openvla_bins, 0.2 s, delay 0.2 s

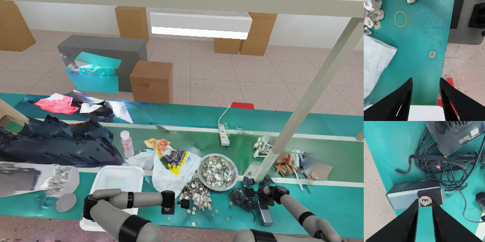R 454 462 1048, -2 71 71, 14 -70 70, 20. L -74 488 1007, -5 70 71, -2 71 -70, 40. Camera 1170, 3 -70 -71

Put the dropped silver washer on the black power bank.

137 129 129 128 133 133 25 151 136 126 129 128 129 118
